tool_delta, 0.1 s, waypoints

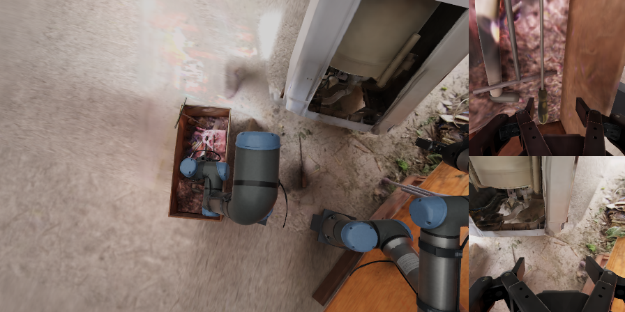R 673 784 177, 14 87 46, 96 -2 -27, 87. L -114 1258 66, 21 96 -16, 97 -23 -8, 62. Camera 1456, 1 99 17, 100 -1 0

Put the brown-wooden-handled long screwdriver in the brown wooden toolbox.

L543550444507495497499
